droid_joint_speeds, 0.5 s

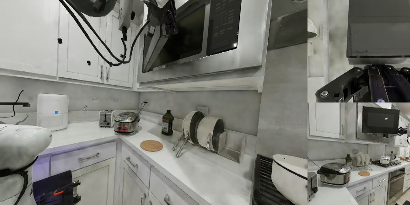R joints 50 -69 -53 -99 -9 137 47, 429 -394 639, 96 29 0, 1 -2 100, 0. Camera 136 -618 381, 69 72 -3, 72 -69 7

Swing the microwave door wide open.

[-0.25, -0.15, 0.16, -0.24, 0.10, -0.10, 0.03, 1.00]
